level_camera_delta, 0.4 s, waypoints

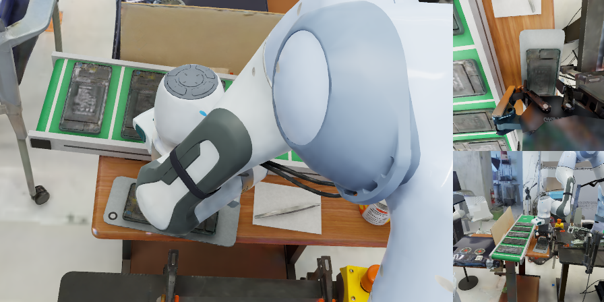R 40 879 466, 1 100 -1, -13 0 -99, 75. Camera 893, 13 82 56, 99 -15 0

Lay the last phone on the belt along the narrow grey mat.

R498502503501501500487
